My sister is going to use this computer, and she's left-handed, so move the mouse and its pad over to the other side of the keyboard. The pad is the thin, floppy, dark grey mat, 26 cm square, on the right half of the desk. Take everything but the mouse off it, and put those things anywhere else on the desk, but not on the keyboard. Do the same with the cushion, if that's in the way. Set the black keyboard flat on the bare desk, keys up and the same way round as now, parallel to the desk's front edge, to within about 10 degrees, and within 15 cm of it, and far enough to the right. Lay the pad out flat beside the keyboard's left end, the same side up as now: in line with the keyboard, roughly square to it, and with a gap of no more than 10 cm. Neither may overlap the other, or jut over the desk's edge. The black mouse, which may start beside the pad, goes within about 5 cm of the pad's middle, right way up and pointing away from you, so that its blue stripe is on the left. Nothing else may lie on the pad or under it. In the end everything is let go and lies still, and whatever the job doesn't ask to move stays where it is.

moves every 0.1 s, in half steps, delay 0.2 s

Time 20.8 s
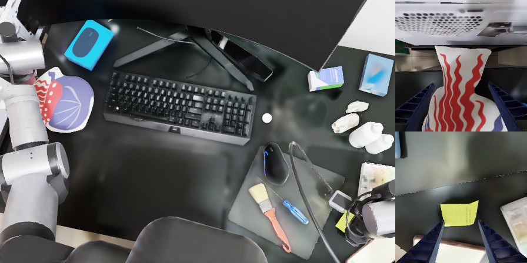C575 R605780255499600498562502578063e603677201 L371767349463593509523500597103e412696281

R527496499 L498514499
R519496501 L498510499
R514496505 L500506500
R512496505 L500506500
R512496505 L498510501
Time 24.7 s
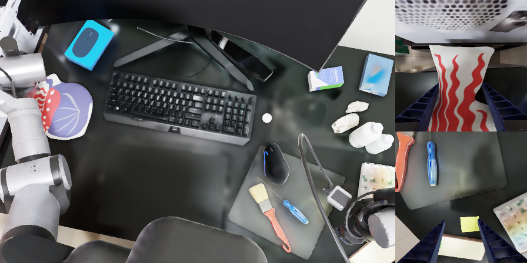C575 R590764259488599510567500574058e606664197 L370772343463593510524499597079e412702275

R431492514509502510494 L495500483
R433492513509502510500 L495500483
R458496507506502507500 L495500489
R465496507505502505500 L496500491
R463496508505502505500 L495500489
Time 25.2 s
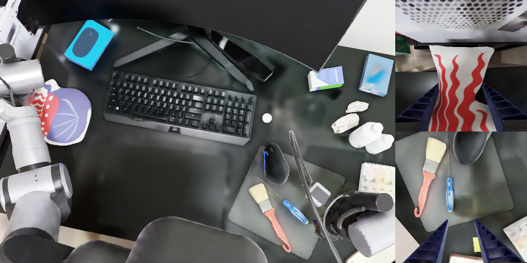C575 R574762262481596518569501572050e605666196 L369772339463593510524499597079e412705271

R460496506506500507500 L495500489
R472498505503500505500 L496500493
R476498504 L496500493
R478498504503502503500 L498500492
R480498503 L498500492
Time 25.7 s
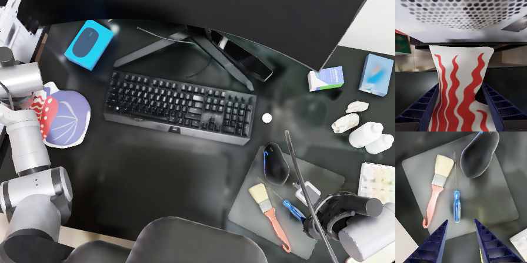C575 R567761264477595521570501571050e605668195 L369772338463593510524499597079e412707270

R486498502 L497500495
R486498502502500501500 L497500497
R486498502e496514493 L497500495
R486500502 L497500495
R490500501501500502500 L497500495
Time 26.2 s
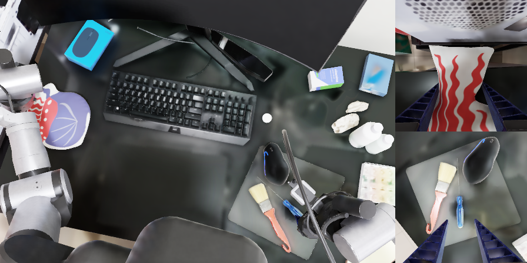C575 R563761265476594524571501570050e604670195 L369772336463593510524499597079e412707269

R494500502 L497500497500500500525
R496498501 L498500499500500500525
L498498501500500500519
L497494505
L497494505
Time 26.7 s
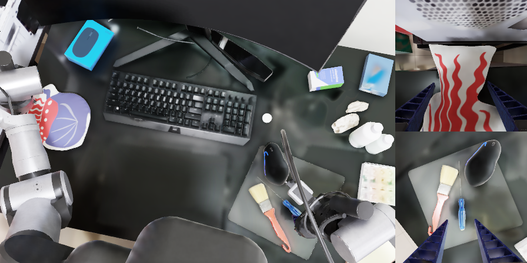C575 R562761265475594524571501570050e604672195 L369773335464593509523500597102e412708268

L497496505
L497496505
hold
hold
hold
